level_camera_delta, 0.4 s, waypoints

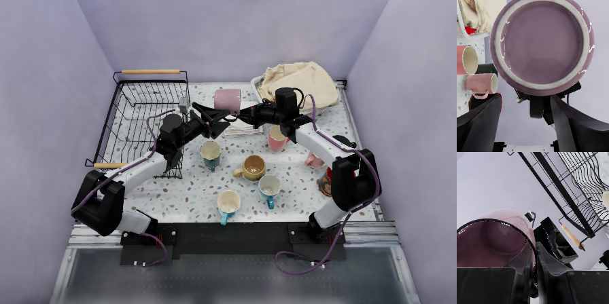R 14 707 551, -82 36 45, 1 79 -61, 6. L -20 687 515, 74 5 67, 3 -100 3, 58. Camera 957, -1 87 49, 100 1 0

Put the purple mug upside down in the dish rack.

R500500500500500500494 L509483507507498499501
